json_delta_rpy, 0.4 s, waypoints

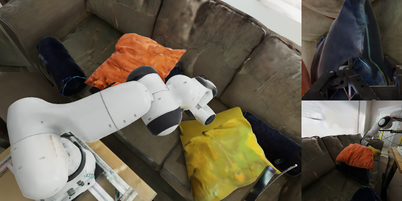R 643 23 250, 30 85 -43, -5 -43 -90, 52. Camera 87 -297 1316, 33 30 -89, 67 -75 0

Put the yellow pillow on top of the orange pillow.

{"arm": {"position": {"x": -15.8, "y": -26.5, "z": 21.6}, "rotation": {"roll": 0.4, "pitch": 0.4, "yaw": 0.7}}}
